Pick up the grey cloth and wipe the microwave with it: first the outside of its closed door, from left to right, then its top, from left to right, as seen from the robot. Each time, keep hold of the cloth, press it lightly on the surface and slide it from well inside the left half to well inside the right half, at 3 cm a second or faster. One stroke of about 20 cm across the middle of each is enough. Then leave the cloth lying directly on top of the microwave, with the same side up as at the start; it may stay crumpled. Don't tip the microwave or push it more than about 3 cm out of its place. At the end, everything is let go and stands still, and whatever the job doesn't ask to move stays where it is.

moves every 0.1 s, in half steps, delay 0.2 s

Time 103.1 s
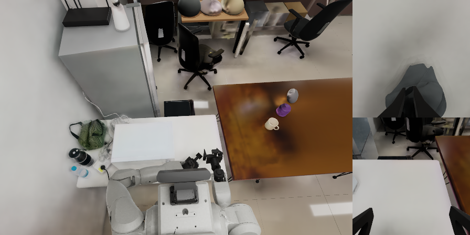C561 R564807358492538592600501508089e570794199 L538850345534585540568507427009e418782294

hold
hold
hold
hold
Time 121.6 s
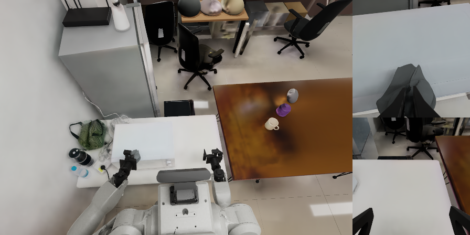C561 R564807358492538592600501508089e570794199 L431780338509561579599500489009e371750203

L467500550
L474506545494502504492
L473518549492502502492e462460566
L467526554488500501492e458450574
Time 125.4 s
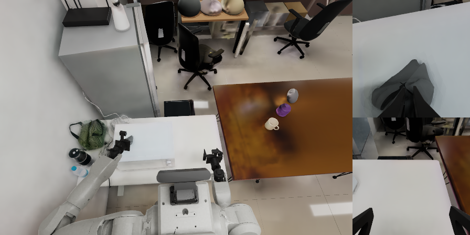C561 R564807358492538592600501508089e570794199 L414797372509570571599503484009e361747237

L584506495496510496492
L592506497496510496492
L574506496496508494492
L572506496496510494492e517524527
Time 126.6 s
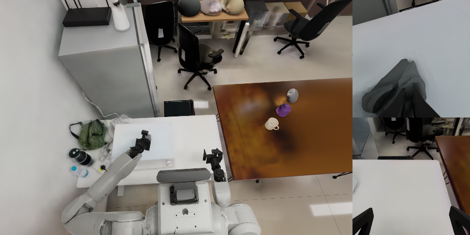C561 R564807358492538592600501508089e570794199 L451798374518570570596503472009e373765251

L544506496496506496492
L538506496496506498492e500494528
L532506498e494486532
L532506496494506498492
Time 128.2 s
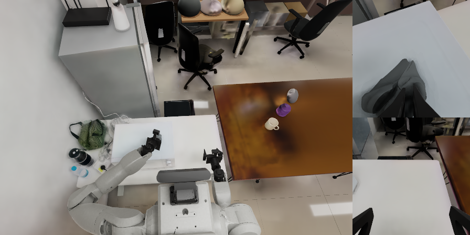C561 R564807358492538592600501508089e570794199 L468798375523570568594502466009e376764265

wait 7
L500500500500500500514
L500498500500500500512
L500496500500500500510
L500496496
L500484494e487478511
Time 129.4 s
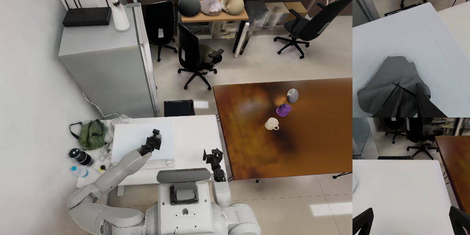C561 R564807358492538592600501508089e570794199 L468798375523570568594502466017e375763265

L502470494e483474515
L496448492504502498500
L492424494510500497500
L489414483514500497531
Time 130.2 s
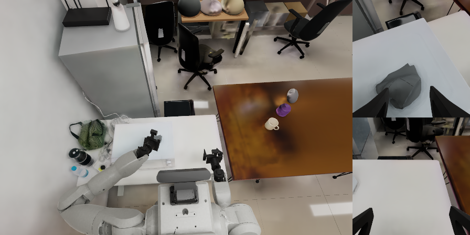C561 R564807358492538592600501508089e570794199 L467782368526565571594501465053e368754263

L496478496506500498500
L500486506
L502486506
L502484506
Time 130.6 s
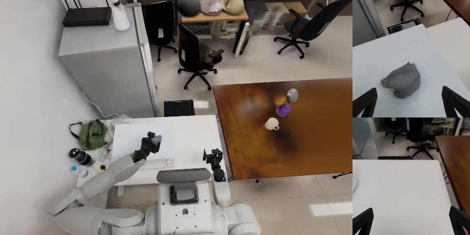C561 R564807358492538592600501508089e570794199 L465777364526562574594501465076e364749259

L500484506
L500488504
L502494502
L502496502
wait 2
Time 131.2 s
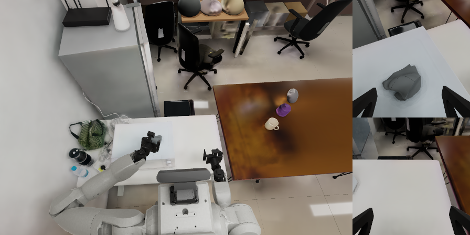C561 R564807358492538592600501508089e570794199 L465776365526561575594501466076e364749259

hold
hold
hold
hold
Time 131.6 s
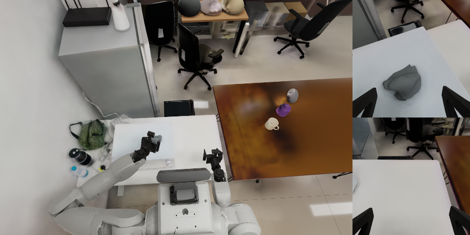C561 R564807358492538592600501508089e570794199 L465776365526561575594502466076e364749259

hold
hold
hold
hold
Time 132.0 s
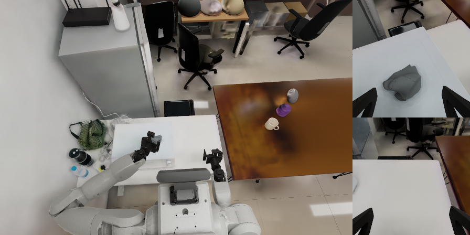C561 R564807358492538592600501508089e570794199 L465776365526561575594502466076e364749259

hold
hold
hold
hold
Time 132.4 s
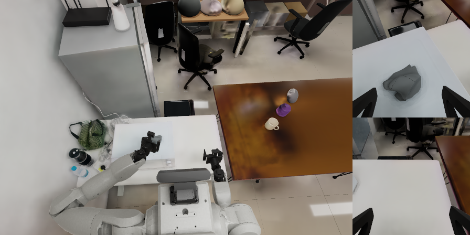C561 R564807358492538592600501508089e570794199 L465776365526561575594502466076e364749259

done
